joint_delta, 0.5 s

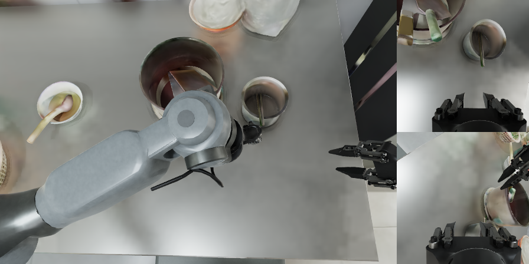R joints 18 7 -59 98 12 35 -50, 474 -257 232, 26 66 -71, 63 44 64, 49. L joints -12 -68 41 -90 -157 12 -82, 518 -66 228, 22 -30 -93, 24 -91 35, 37. Camera 320 -7 878, 32 7 -94, 1 -100 -7

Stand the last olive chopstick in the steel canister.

L488538513437476468502508
